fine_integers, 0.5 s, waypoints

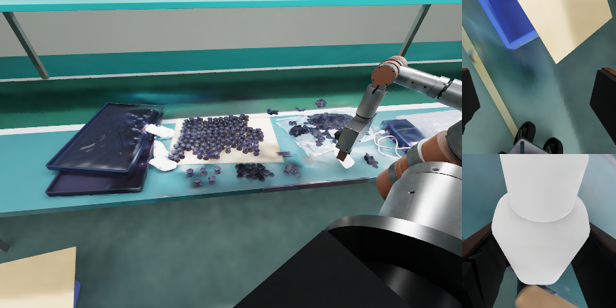R 363 -698 59, 1 0 -100, 17 -99 0, 37. L 563 459 -34, 24 2 -97, 64 -76 15, 72. Base. Head -35 43. Camera 138 -45 582, 59 -43 -68, -58 -81 0
36261,-69789,5925,-31279,-2619,-197,3689,56331,45879,-3443,28580,10682,3546,7182,0,0,0,-6185,7498

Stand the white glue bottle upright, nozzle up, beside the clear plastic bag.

36228,-70729,5995,-29774,-6258,-4521,2640,56330,45880,-3447,28580,10697,3542,7182,1,0,-5,-6161,7495
